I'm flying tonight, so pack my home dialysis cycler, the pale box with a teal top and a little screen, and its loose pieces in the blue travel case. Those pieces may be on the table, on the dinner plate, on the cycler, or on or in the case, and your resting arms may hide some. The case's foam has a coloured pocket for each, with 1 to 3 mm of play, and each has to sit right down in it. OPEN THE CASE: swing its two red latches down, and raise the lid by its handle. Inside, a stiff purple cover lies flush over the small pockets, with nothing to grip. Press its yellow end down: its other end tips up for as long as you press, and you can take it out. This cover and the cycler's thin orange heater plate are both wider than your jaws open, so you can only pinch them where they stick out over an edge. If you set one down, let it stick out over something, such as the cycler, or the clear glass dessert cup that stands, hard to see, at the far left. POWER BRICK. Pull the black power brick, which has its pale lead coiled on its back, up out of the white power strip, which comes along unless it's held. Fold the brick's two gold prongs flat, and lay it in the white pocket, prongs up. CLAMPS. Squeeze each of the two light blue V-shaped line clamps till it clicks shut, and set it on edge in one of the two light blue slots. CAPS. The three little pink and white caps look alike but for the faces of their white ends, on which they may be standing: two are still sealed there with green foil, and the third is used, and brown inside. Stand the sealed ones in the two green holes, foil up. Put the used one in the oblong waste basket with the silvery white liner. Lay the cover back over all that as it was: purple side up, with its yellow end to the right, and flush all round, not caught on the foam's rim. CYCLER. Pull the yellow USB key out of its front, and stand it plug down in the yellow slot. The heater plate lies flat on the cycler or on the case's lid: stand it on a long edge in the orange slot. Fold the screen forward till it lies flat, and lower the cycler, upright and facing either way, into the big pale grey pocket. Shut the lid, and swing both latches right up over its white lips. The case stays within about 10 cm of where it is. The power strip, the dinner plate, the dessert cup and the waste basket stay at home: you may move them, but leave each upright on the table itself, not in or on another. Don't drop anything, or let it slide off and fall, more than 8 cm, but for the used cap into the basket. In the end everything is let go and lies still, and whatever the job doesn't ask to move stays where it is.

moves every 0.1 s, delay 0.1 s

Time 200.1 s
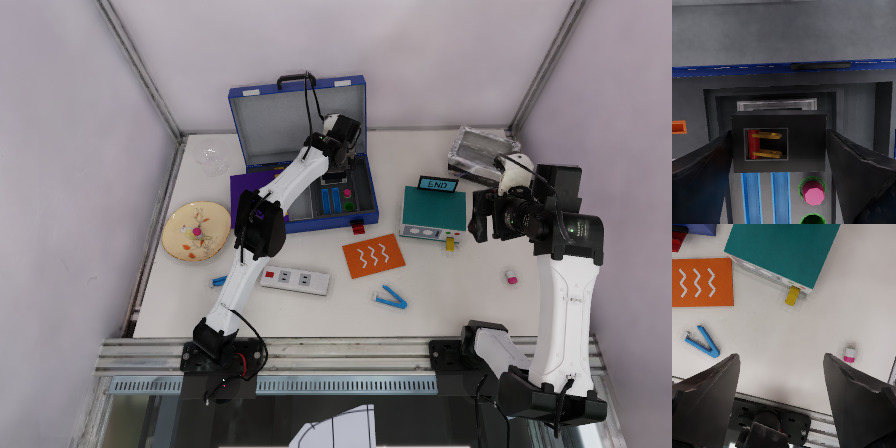C560 R574672352482571568597502524065 L492720431494575566600502507072

R501501503 L493499500500497499490
L493499500500497499490
L492499500499497499490
L493495500500497499490
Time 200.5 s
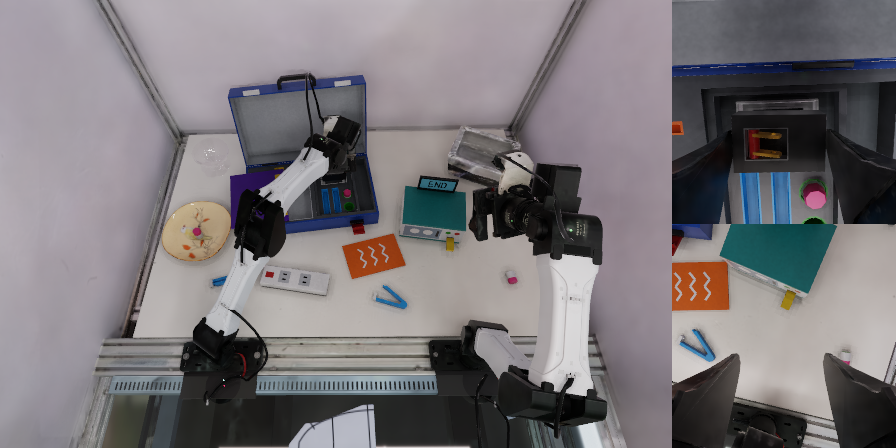C560 R575671353483570569597500524065 L492721431494575566600502507072

L495493500
L497493499
L499493498
L500492498
